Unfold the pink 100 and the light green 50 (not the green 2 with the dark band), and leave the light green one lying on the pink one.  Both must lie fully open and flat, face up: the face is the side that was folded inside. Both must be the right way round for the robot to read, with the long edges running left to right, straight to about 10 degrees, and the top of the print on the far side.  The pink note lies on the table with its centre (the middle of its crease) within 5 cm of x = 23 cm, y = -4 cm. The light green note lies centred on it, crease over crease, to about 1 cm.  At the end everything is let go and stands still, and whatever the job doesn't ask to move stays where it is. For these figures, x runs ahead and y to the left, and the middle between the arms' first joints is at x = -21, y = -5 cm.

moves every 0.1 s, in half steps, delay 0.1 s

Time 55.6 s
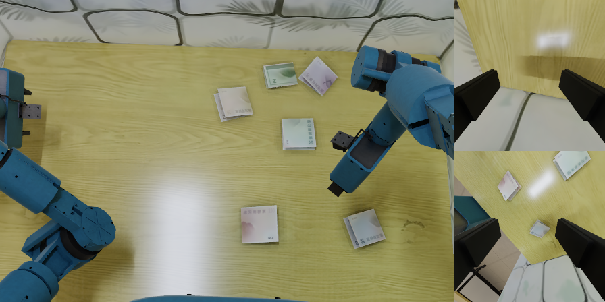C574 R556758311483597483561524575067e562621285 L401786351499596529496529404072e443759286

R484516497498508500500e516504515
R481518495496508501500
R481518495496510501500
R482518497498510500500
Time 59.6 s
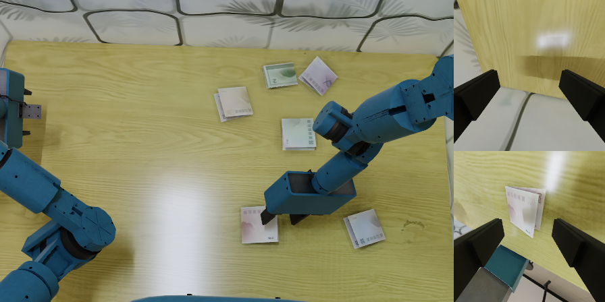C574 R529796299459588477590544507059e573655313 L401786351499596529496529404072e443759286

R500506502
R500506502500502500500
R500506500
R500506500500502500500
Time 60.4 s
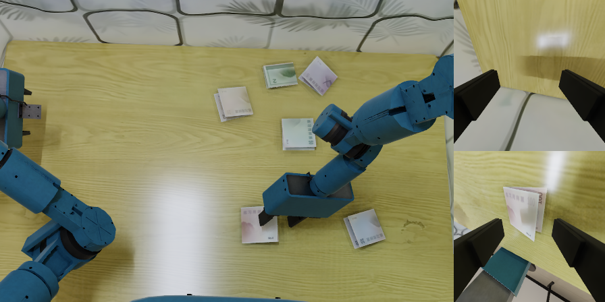C574 R528798298458588478590544504059e574657314 L401786351499596529496529404072e443759286

R500504500500502500500
R500506502
R500506502
R500506502500502500500
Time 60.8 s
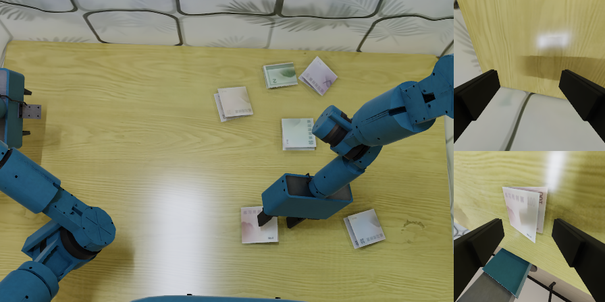C574 R527799298457588478590544502059e574658314 L401786351499596529496529404072e443759286

R500504502
Re490502498
hold
R504502503
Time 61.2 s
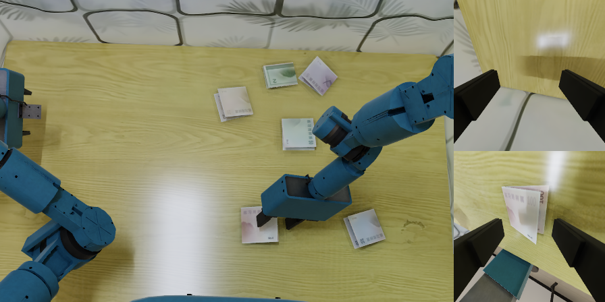C574 R527799298457587478590545500059e574659315 L401786351499596529496529404072e443759286

hold
hold
hold
R500502502500498500493
R498504502500498500493
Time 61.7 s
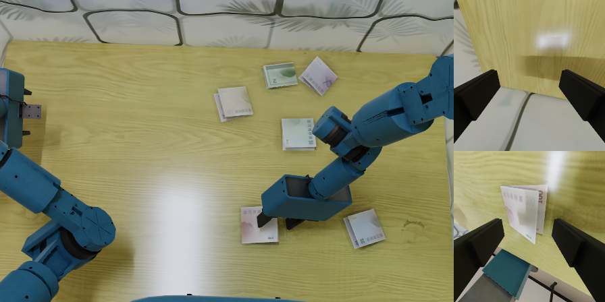C574 R527800298457588478590544501057e574659315 L401786351499596529496529404072e443759286

R498506502
R500504502
R500504502500498500500
R498504502
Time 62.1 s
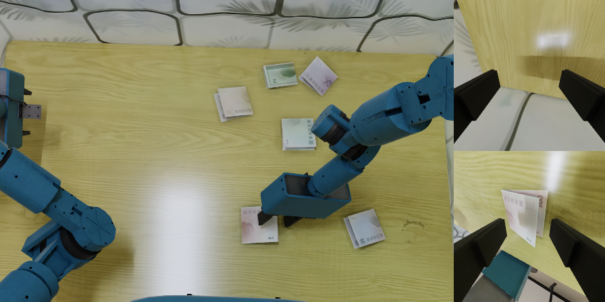C574 R527800299457588479590544502053e573660314 L401786351499596529496529404072e443759286

R498504502500496500500
R498504502500496500493
R498504502500498500493
R500506500
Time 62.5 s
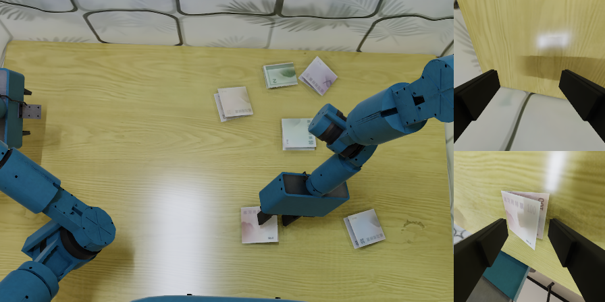C574 R526801299457588478590544504048e572660314 L401786351499596529496529404072e443759286

R500506502
R498504502500498500500
R498504502
R500504502500498500500
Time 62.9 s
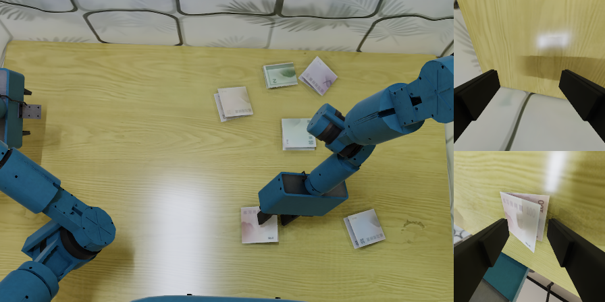C574 R526802300458588478589544505046e571661314 L401786351499596529496529404072e443759286

R500504500
R500504500
R500506500
R500504500
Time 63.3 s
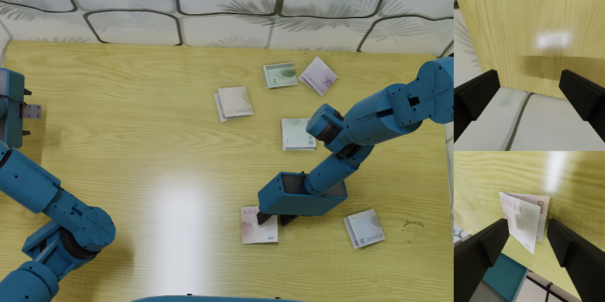C574 R526802300458588477589544505046e571662314 L401786351499596529496529404072e443759286

R500504500
R500504500
R500506500
R500504500
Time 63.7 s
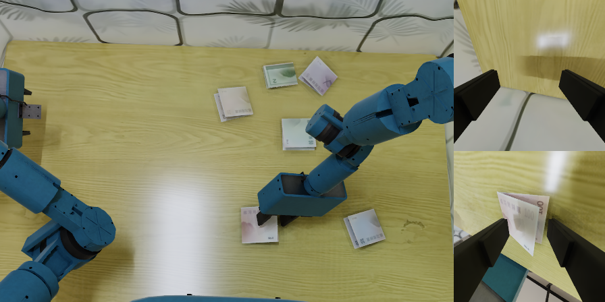C574 R526803299458588477589545505046e571663315 L401786351499596529496529404072e443759286

R500504500
R500504500
R502506500
R502504500
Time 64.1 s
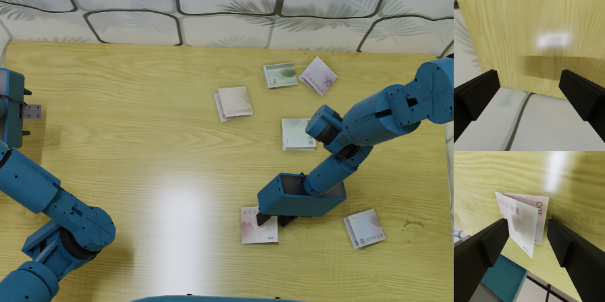C574 R526804299457588477589545505046e571663315 L401786351499596529496529404072e443759286

R500500500
R500500500
R502500500
hold
R498494500500500500494
R496488501500500500494
R486494500500500500485
R476504498500500500487
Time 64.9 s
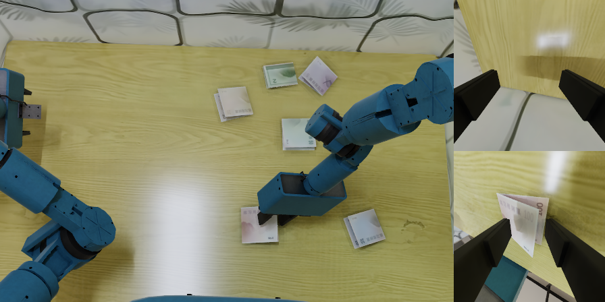C574 R525803300458588477590544505038e570663315 L401786351499596529496529404072e443759286

R480506499500500500494
R496506499500500500484
R508506499500500500484
R510506500500500500485
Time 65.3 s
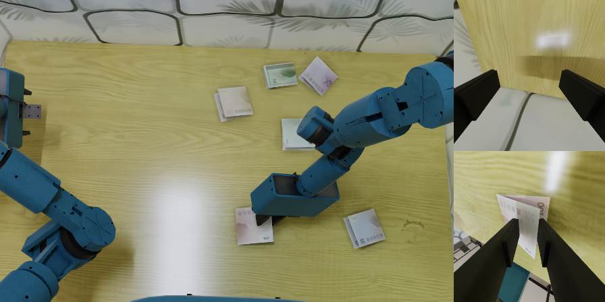C574 R523804300458588477589544505019e568663314 L401786351499596529496529404072e443759286

R510504502500500500489
R506496501500500500484
R500488500498500500484
R490470498498500500484
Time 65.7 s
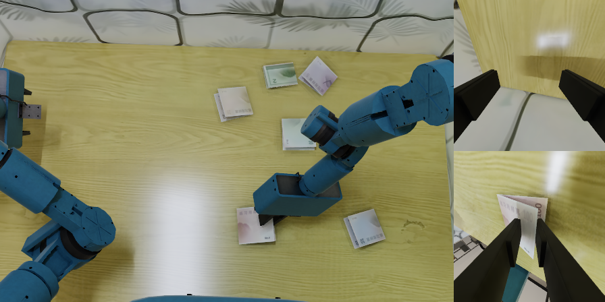C574 R523803300457587477589545505015e569662314 L401786351499596529496529404072e443759286

R482456499500500500486
R480436501502500500488
R480422501500500498493
R488408502e471412442
